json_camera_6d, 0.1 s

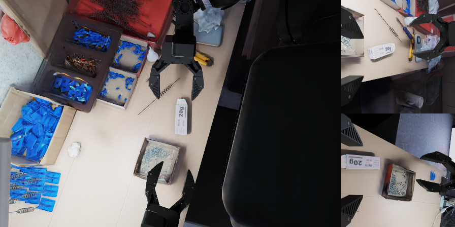R 14 -42 688, -3 81 59, -100 -4 0, 90. L 12 152 659, 25 -70 67, 96 29 -5, 69. Camera 772, 0 -19 -98
{"right": {"position": [0.014, -0.042, 0.688], "rotation": [-0.025, 0.588, -0.808, -0.999, -0.038, 0.004], "gripper": 0.090}, "left": {"position": [0.012, 0.152, 0.659], "rotation": [0.160, -0.655, -0.739, 0.955, 0.292, -0.052], "gripper": 0.069}}

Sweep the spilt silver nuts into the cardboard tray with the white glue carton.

{"done": true}
